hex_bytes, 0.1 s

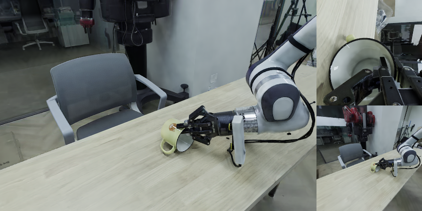R 68 387 519, -96 23 14, -22 -97 12, 12. Camera 473, -1 50 86, 100 1 0

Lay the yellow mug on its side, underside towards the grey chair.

7FA7EB804800800800FFF
